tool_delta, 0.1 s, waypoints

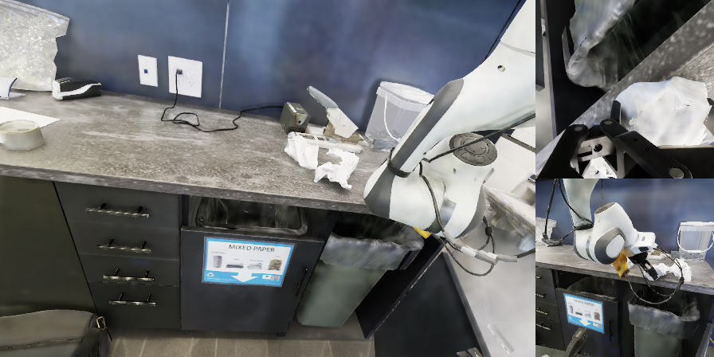R 464 368 570, 31 75 59, -70 -24 67, 75. Camera 391, 10 53 84, 98 -18 0

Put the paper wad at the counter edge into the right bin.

R502498499501500500460
